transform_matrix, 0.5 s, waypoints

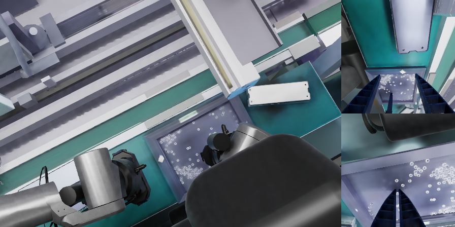R 162 -114 21, 8 -1 -100, 19 98 0, 4. L 201 101 95, 0 -21 -98, 100 0 0, 68. Camera 146 45 1145, 14 -8 -99, -47 -88 0
right matrix: -0.979 0.187 0.082 0.162 0.186 0.982 -0.014 -0.114 -0.083 0.001 -0.997 0.021; gripper: 0.004
left matrix: 0.002 1.000 -0.001 0.201 0.979 -0.002 -0.206 0.101 -0.206 -0.001 -0.979 0.095; gripper: 0.068

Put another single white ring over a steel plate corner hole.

right matrix: -0.941 0.319 0.116 0.182 0.316 0.948 -0.041 -0.230 -0.123 -0.002 -0.992 0.056; gripper: 0.002
